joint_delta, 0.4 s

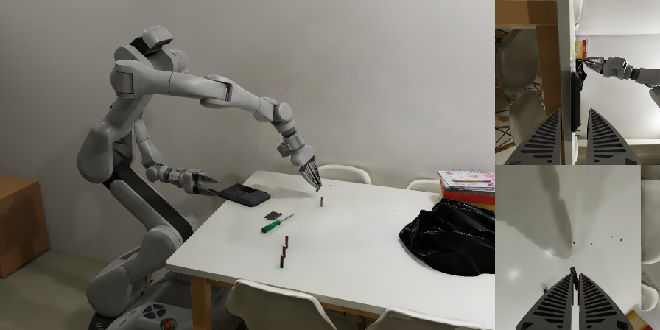R joints 36 11 -115 -65 -4 -21 48, 590 214 62, 45 19 -87, 36 86 37, 9. L joints 114 4 3 -90 -83 3 -64, 180 158 10, 97 -23 0, 0 0 100, 47. Camera 967 -1675 838, -32 89 -34, 94 34 0

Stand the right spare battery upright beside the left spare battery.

R506529451476373519515491 L500500500500500500500501
